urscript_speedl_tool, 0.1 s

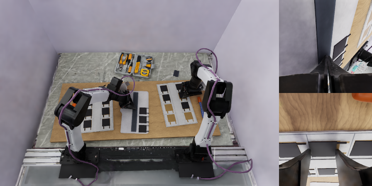R 301 928 538, 2 100 0, 13 -1 -99, 43. L -14 932 444, 71 70 9, 70 -72 5, 0. Camera 964, 2 86 50, 100 -2 0

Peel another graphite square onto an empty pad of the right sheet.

speedl(in_tool([0.001, -0.004, 0.001, 0.00, 0.00, 0.00]), a=5) # right
rq_move(159) # right
speedl(in_tool([-0.001, 0.004, 0.004, 0.00, 0.00, 0.00]), a=5) # left
rq_move(255) # left
